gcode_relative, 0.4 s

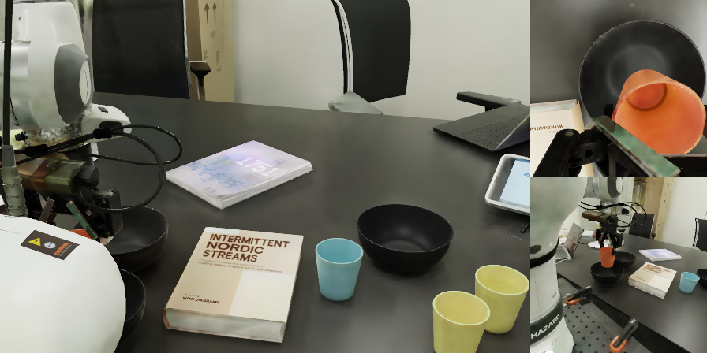R 367 216 154, 0 0 -100, -10 99 0, 78. Camera -198 -314 621, 83 35 -43, 39 -92 0

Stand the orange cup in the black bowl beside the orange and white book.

G91 G1 X2.2 Y-1.8 Z-43.2 A0.0 B0.0 C0.0 S38.3
